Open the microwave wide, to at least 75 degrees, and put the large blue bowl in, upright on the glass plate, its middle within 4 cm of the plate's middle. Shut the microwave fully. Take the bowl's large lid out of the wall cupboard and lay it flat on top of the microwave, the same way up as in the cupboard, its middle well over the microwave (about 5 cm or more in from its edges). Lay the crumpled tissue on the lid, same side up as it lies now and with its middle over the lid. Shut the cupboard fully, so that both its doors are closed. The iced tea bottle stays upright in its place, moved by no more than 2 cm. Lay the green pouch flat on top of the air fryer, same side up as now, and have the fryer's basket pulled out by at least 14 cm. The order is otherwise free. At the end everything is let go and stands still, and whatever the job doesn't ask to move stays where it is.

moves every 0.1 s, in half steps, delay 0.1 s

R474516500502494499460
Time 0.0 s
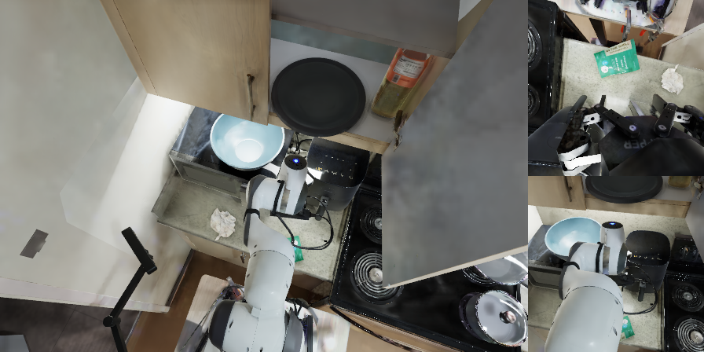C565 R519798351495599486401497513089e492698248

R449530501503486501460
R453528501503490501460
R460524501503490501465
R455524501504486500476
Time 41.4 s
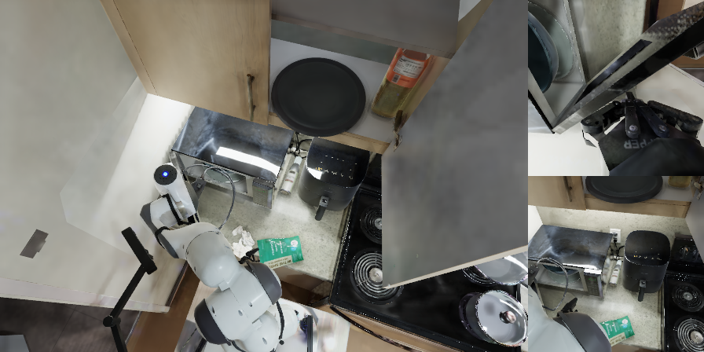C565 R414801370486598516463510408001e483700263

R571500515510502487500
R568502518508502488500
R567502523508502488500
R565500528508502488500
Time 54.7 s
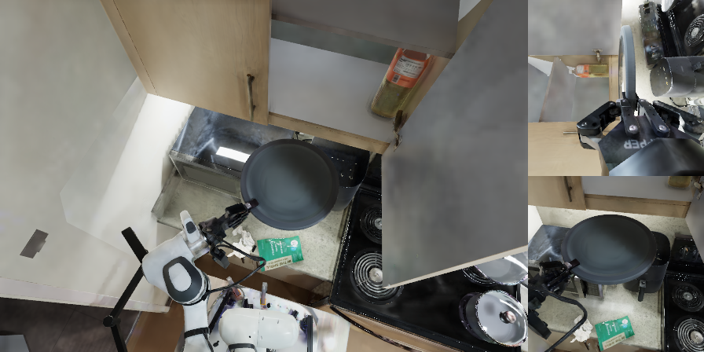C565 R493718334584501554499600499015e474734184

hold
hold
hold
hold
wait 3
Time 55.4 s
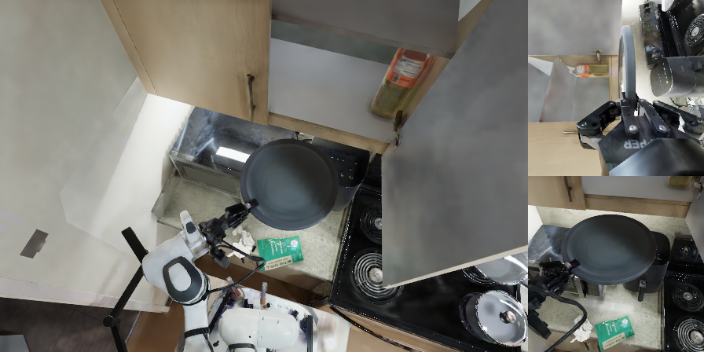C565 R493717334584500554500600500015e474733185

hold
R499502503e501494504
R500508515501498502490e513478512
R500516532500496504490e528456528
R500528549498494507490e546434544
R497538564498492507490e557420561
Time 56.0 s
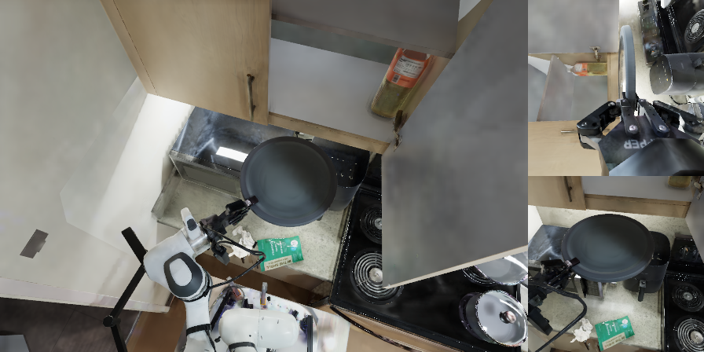C565 R493721339583503556497600500015e478726190

R492550576498490507490e561416577
R487562587498488505490e558414597
R479576594498488505490e552418615
R469588596501486502490e542426632
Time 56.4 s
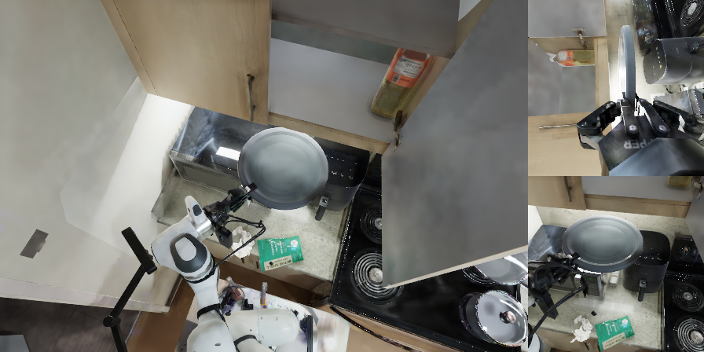C565 R491734357578507562493600498015e487710209

R460600595500486500490e528436642
R454610591501484497490e513452647
R450616585501484497490e496466648
R446618575504482494490e481482641
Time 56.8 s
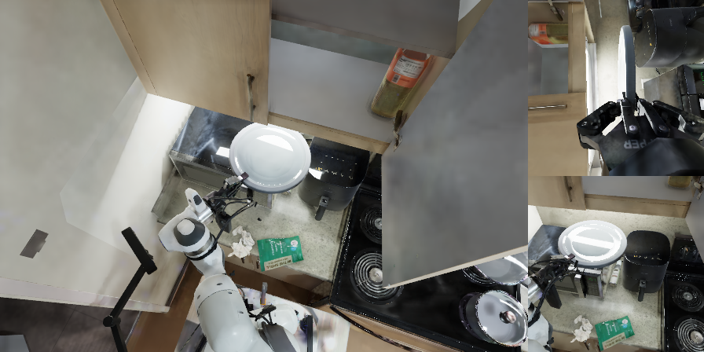C565 R481757376570507571494600497015e490700236

R445616563504482494490e469496628
R448608549504482494490e464506611
R455596537502484495490e463512592
R463576526502486495490e465514570
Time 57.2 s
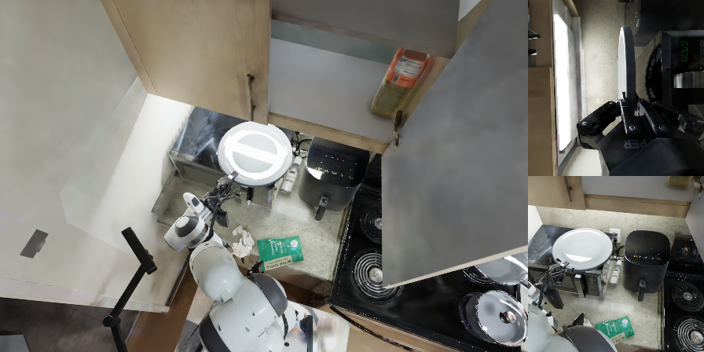C565 R470780387560502580498600498015e484699260

R472558517503488497490e472514550
R486530508503494497490e484508526
R496508501e495502509
hold
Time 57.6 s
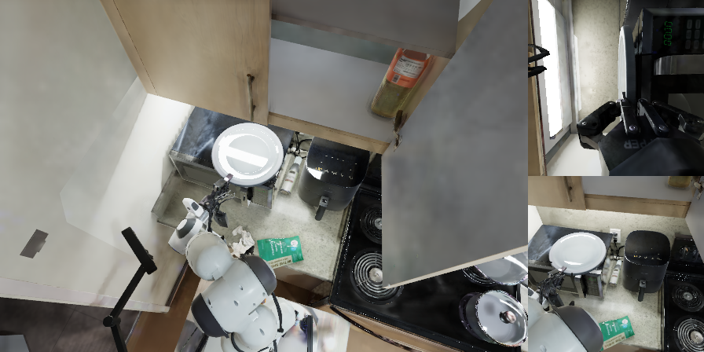C565 R466789390556500583500600500015e480702268

R500498496
R502500495
R502500495
R503498497
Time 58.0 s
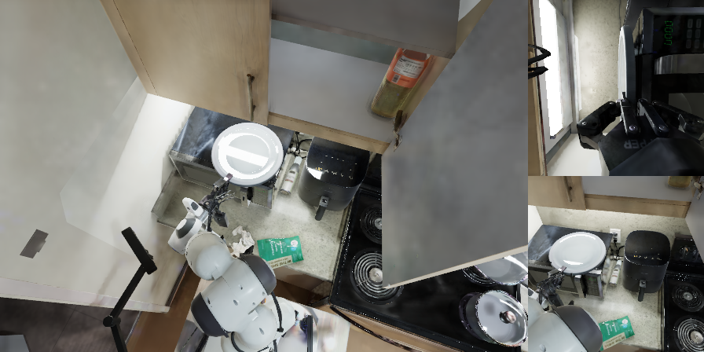C565 R466788389556500583500600500015e480702269

hold
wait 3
R500506500
R500512500
R498518501
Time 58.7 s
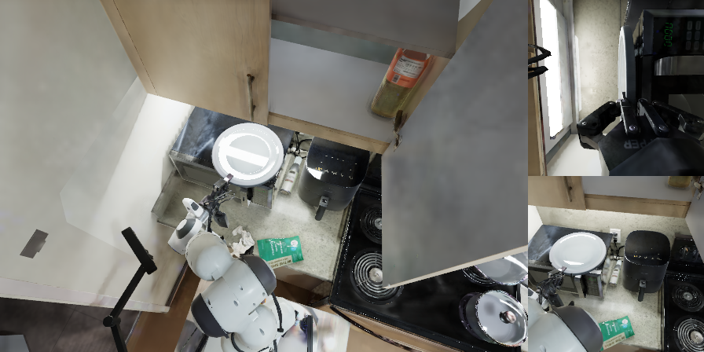C565 R466789389556500583500600500015e479702269

R498518501
R499516503
R499514503
R499514503
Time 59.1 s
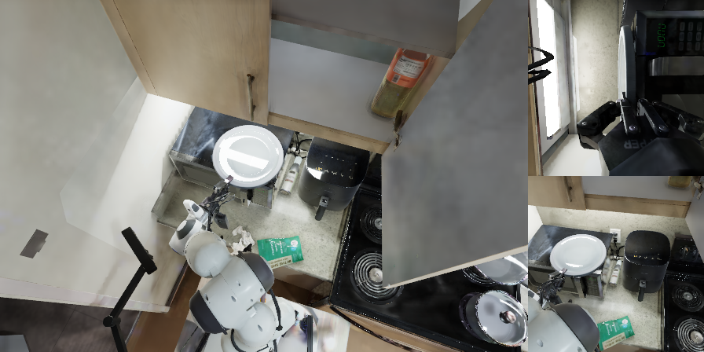C565 R467792389556500583500600500015e478702271

R499518503
R499516503
R499512503
R499508503
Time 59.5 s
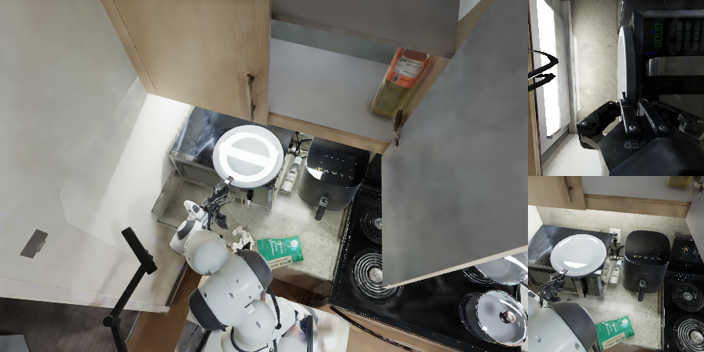C565 R467793389556499583500600501015e477703272

R499508503
R499508503
R499508503
R499508503
R499508503
R500506500
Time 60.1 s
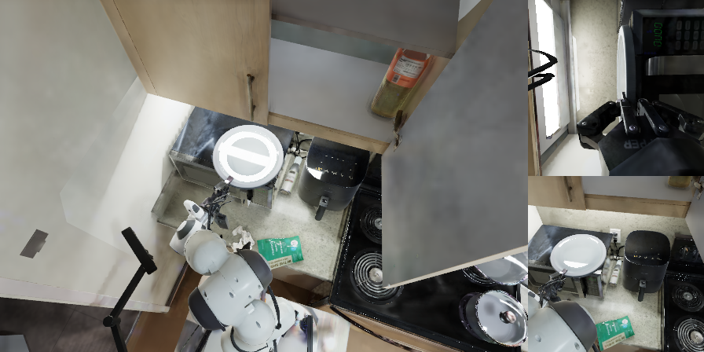C565 R466794389556500583500600500015e477703272

R500500500
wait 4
R499500498500500500540
R499500498500500500540
R499500498502500499540
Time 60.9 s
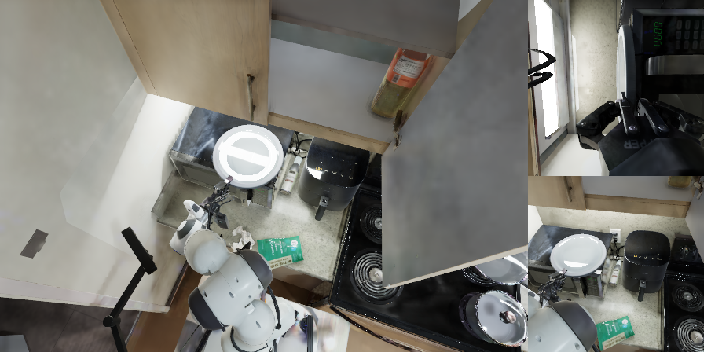C565 R466794389556501583500600499027e477703272

R499496498502500499540
R483498474502500499540
R467500449500500500540
R469496448502500499533
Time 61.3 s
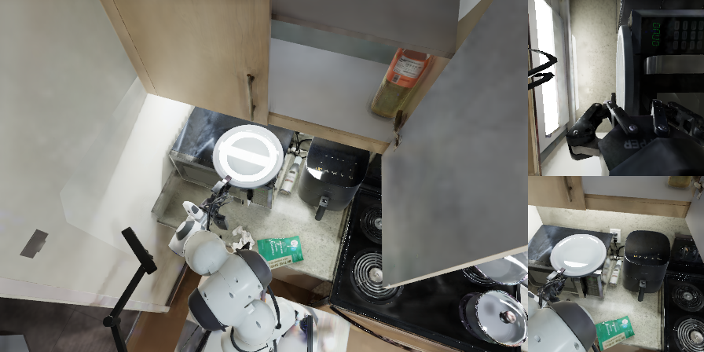C565 R463794385556500583500600500064e477703271

R478506451504490500524
R486524454507480502515
R485526452507478502505
R489524451512474502500
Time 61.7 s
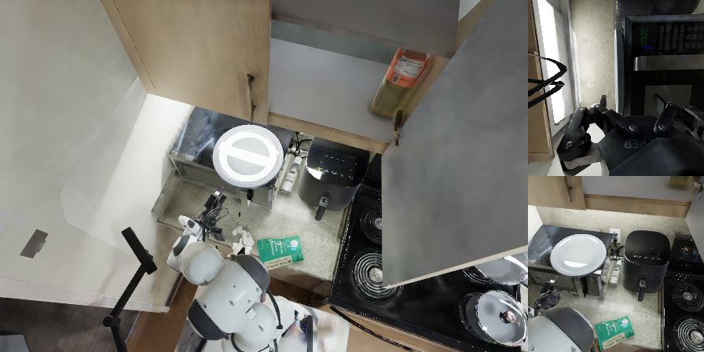C565 R459798374547498588500600503089e477702267

R490530454512468502500
R499526466509476501500
R499526466503488503500
R489532468498492505500
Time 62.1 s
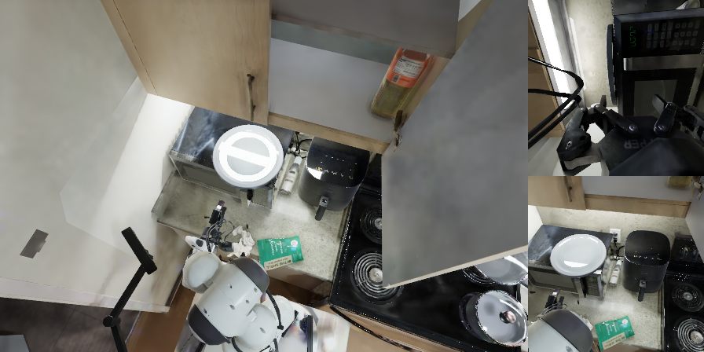C565 R458803367533493594497600508089e476702266

R494554447496490506500
R502534461500494504500
R500532468496502506500
R499544464490510506500
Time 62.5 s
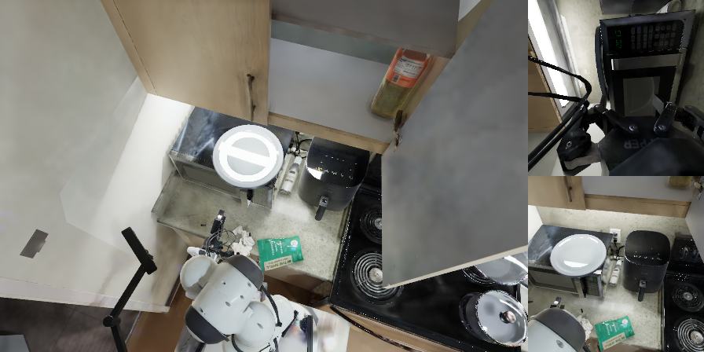C565 R458812359529498596493600504089e473703268

R500560451486512508500
R497536467493508505500
R502536471490512506500
R505546464484518509500
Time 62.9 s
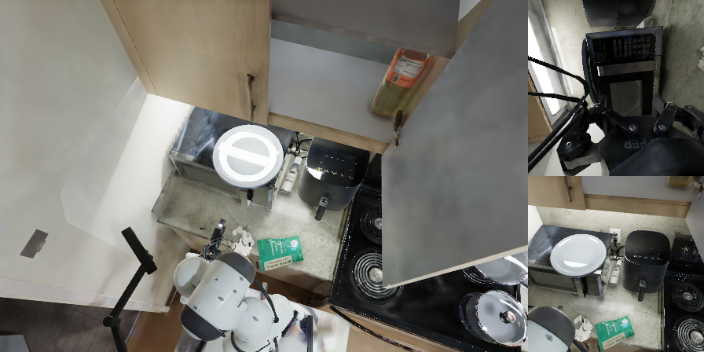C565 R458822351537507593488599497089e469704269

R499550460484518509500
R500546461485518506500
R505554459481520507500
R502546467483518507500
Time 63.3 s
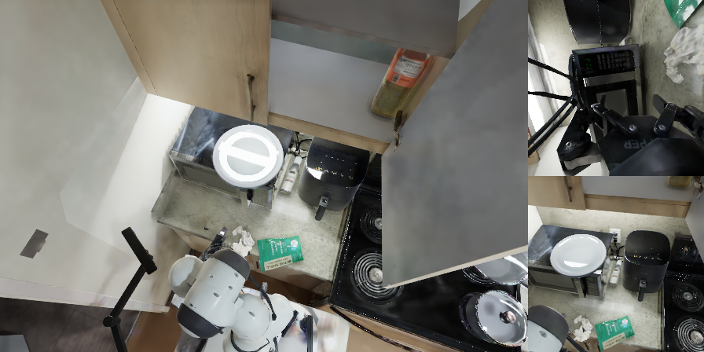C565 R459833342548522585481597485089e466706271

R500544468485518506500
R504552462481520507500
R501546465483518507500
R503540469485516506500
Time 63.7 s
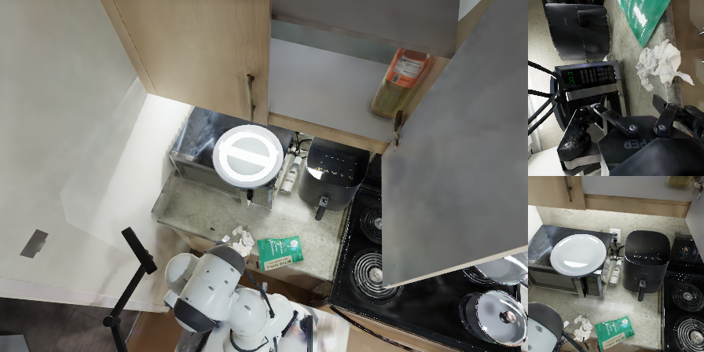C565 R460843335557535574473594477089e464708275

R503542469485516506500
R502542467485516506500
R501526480493512503500
R500520485493508503500
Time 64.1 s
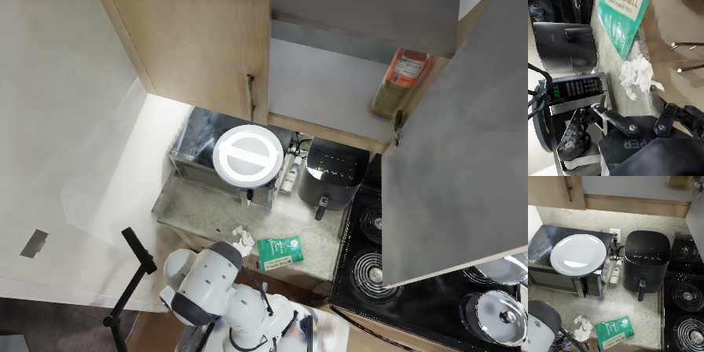C565 R460850329563544564467590472089e462710278

R500520485493508503500
R501520487493508503500
R501514491496506500500
R501514491496504501500
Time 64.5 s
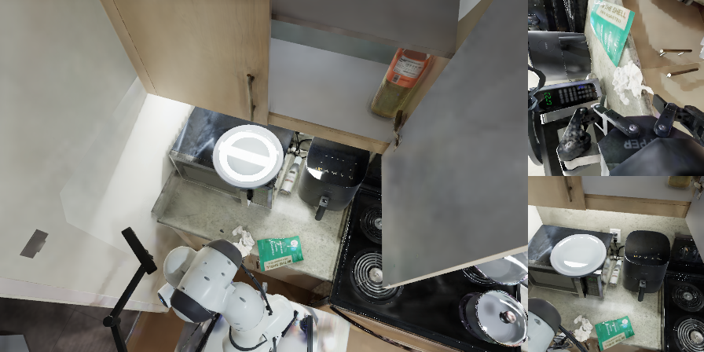C565 R461854327565548559464588469089e461711279

R500512489496504501500
R501512491496504501500
R501512491496504500500
R500508496
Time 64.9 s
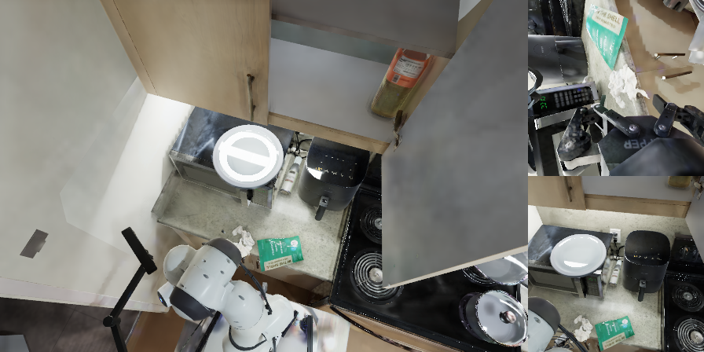C565 R461857324566550556462587468089e461712280

R499502498
hold
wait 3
R508508514
R513516523
